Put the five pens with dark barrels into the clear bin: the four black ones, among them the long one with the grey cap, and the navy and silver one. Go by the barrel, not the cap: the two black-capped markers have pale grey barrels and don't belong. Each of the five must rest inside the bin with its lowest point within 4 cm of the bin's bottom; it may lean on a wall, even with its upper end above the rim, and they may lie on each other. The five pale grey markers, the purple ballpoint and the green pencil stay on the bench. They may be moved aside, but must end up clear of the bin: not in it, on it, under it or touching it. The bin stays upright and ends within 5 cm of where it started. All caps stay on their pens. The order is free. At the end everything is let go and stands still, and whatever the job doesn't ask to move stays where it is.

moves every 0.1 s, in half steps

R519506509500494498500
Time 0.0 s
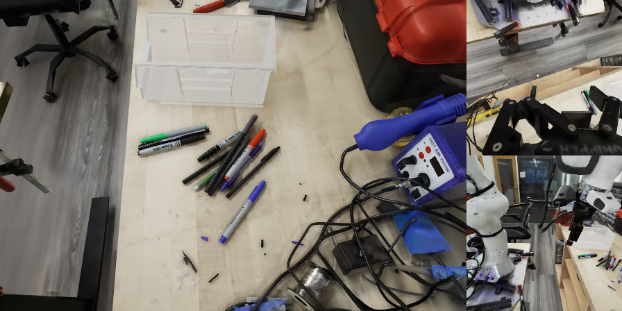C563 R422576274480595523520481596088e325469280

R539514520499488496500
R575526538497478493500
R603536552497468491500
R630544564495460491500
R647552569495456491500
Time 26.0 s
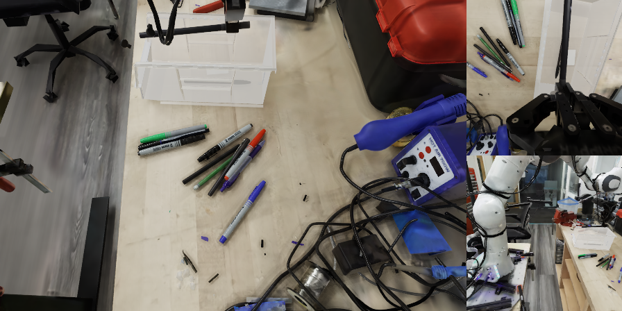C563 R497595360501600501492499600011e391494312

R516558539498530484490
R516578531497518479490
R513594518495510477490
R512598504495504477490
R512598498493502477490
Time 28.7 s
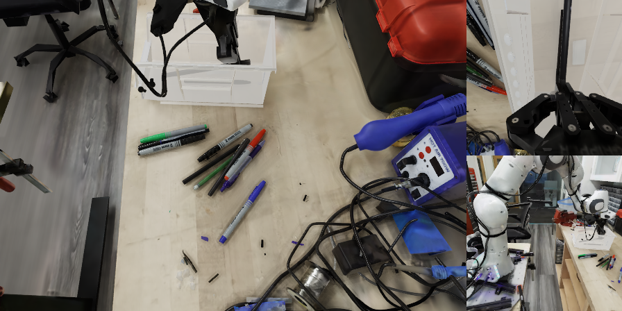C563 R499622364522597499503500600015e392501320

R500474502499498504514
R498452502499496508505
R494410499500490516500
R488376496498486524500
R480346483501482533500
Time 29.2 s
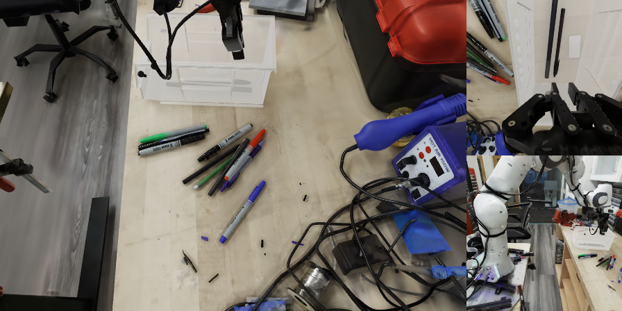C563 R501611365518598498500502600025e391499318

R472334471502478537500
R457376439503460531500
R443424412503444523500
R426482386502434516500
R409518369502430514500
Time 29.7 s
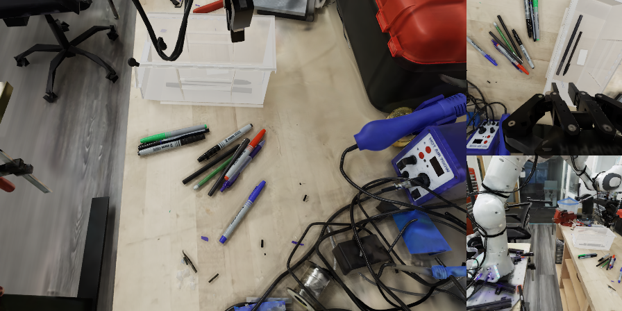C563 R498592353506600498477503597025e388491310

R401548364502436512500
R403564368505444509500
R407586381505456505500
R411602393506466503500
R422602413506474503500
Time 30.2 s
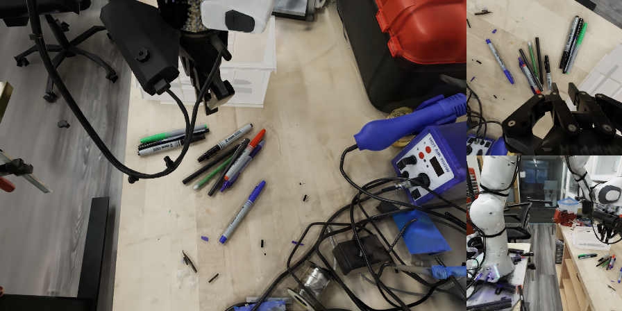C563 R486609324500600497447503585025e385485300

R432594427506478501500
R447568449506484501500
R461550466506488499500
R476526486506492499500
R484510500508494499500
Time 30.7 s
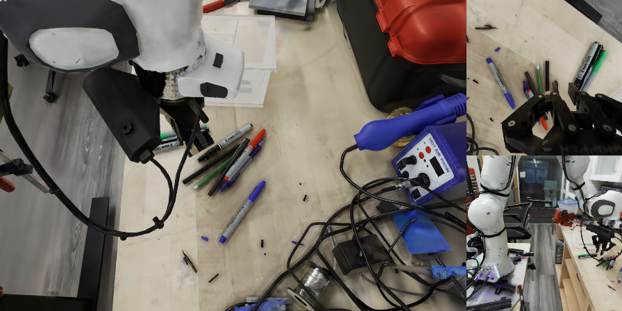C563 R478621314500600497441502581025e386485298

R489502506508496499500
R493498509506496499500
R491498507506496499500
R491498507506496501500
R491498503
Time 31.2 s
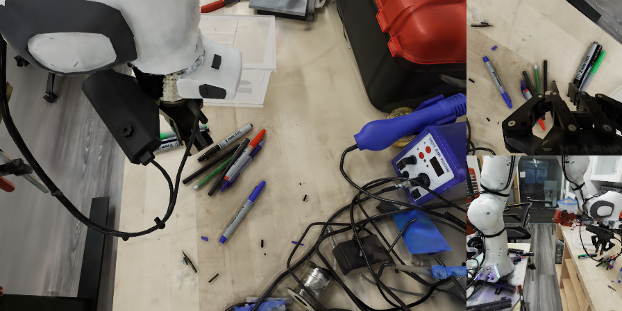C563 R478622315500600499440501580025e386485297

R494496501
R496494499
R496494501
R496494501
R496496501
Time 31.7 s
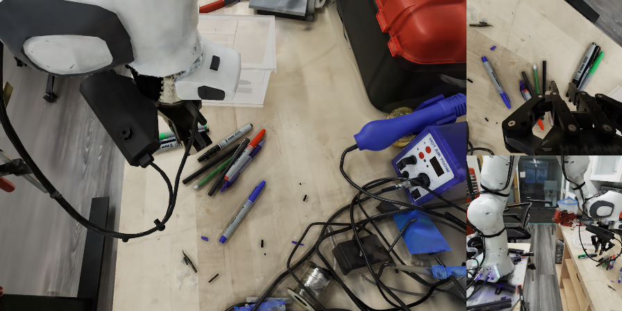C563 R478621315500600500439500579025e385485297

hold
hold
hold
hold
hold
R505518483500500500489
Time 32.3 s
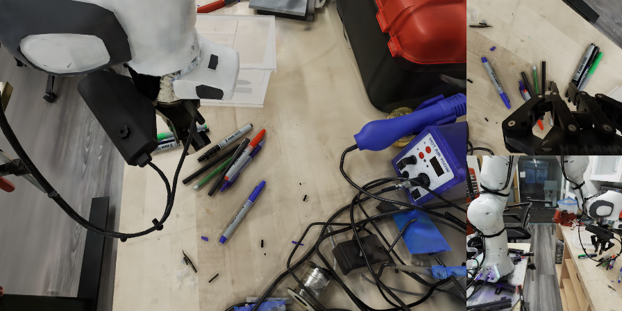C563 R477621315500600500439500579024e385485297

R505536466500500500489
R509550455500500500492
R511558453
R512558461
R512544477
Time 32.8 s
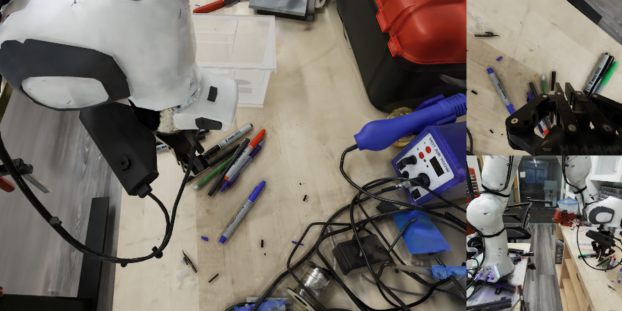C563 R477627308499600500440499580014e388486295

R512540488
R511536494
R513534496
R513530496
R512530498
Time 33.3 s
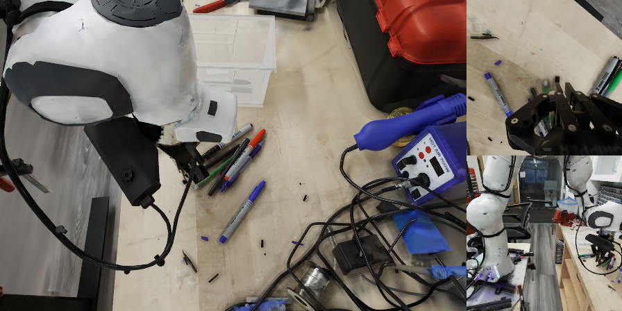C563 R477632307499600500440499580014e390488295

R512530498
R512530498
R514530498
R514528500
R514524500
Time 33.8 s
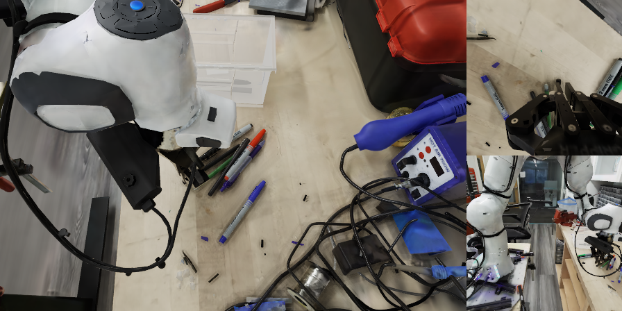C563 R476635306500600500440499580014e392490295

R514518500
R516516500
R516514500
R516514500
R514512500
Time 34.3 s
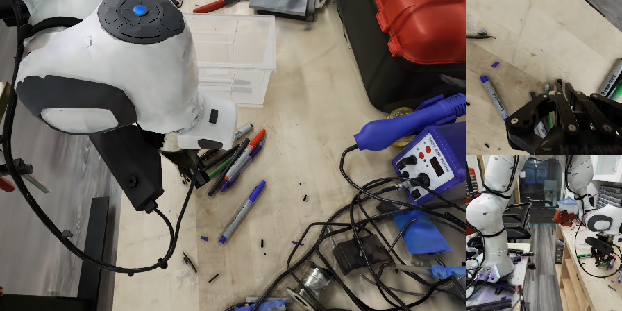C563 R477636306500600500439500580014e392490296

R512510500
R508506501
hold
hold
R498496500
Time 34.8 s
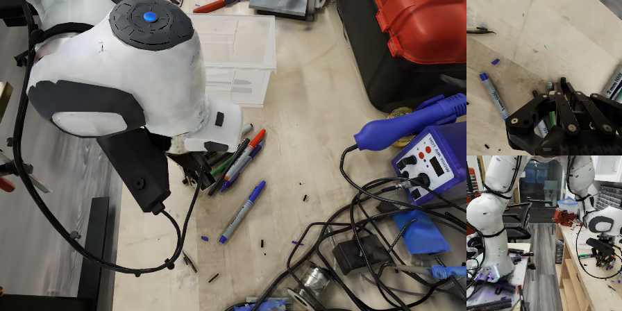C563 R479637306500600500439500579014e394492296

R496496501
R496496499
R496496499
R496496499
R496496499
R496496499
R496496499
R496496499500500500486
R496496499500500500486
R496494499500500500489
R496494499500500500493
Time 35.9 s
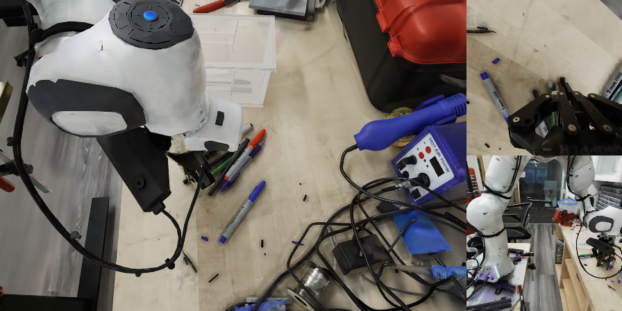C563 R479637307500600500439500579007e394492296

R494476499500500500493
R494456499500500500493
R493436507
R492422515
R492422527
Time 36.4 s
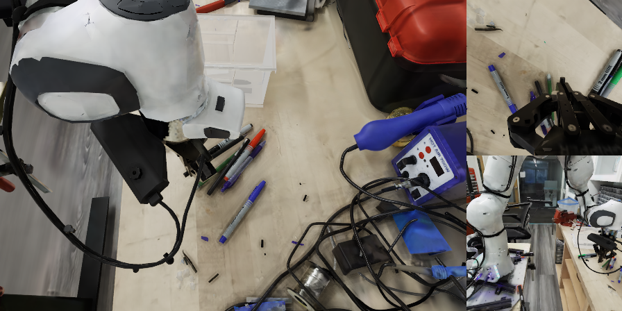C563 R480628308501600501439500579008e390488295

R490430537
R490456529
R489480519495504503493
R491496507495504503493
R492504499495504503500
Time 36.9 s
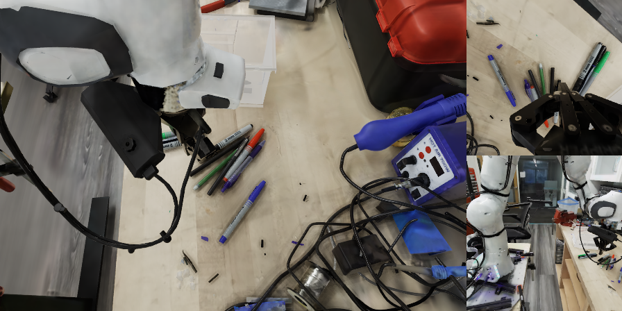C563 R480621312501600502438499579000e385485295

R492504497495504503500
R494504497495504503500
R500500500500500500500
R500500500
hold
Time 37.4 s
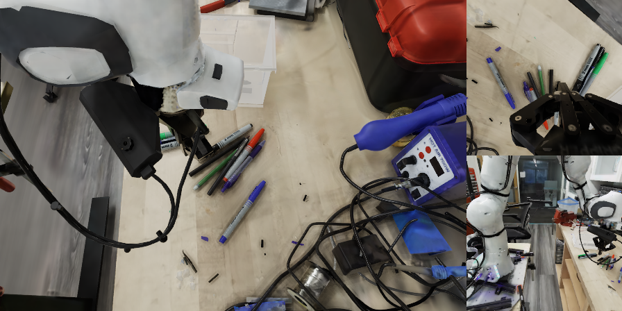C563 R479621312500600502439499579000e385485295

hold
hold
R507520493500500500515
R512540490498500500515
R512540490498500500512
R518552489
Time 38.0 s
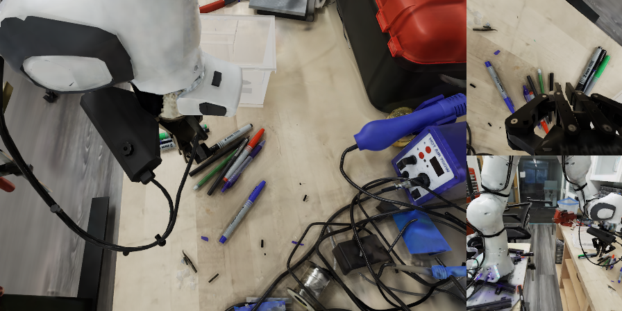C563 R478624311499600501440498580015e387486296

R524554489
R526552490
R527548494
R527542496
R527538496
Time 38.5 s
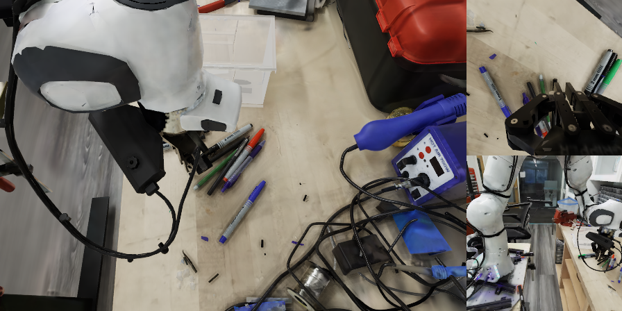C563 R478631310498600501440499580015e390489296

R527530498
R527528498
R527528498
R525526498
R525526498
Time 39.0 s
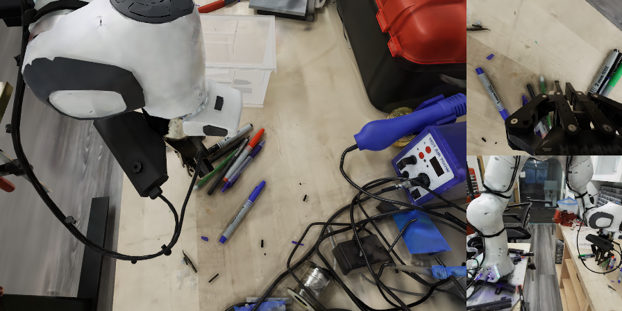C563 R478634310499600500440499580015e392490297

R523526497
R525522498
R523520497
R524516500
R522514499
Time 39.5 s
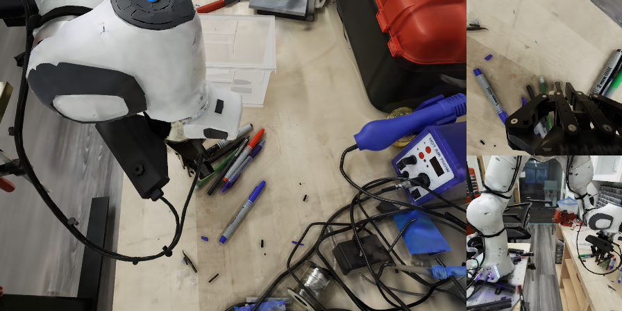C563 R478635310499600500440499580015e393491297

R522514499
R522514499
R518514499
R514510500
R508506501
